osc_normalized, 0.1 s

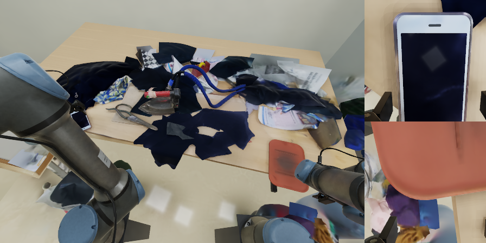R 210 -596 -1, 8 -3 -100, 94 -34 9, 87. L 503 605 36, 9 -12 -99, 57 -81 15, 87. Camera 1 -1 806, 55 3 -83, 5 -100 0

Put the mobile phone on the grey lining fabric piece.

[0.009, 0.043, 0.002, 0.002, 0.013, -0.031, -1.00, 0.002, -0.006, -0.027, 0.000, 0.000, 0.000, -0.99]
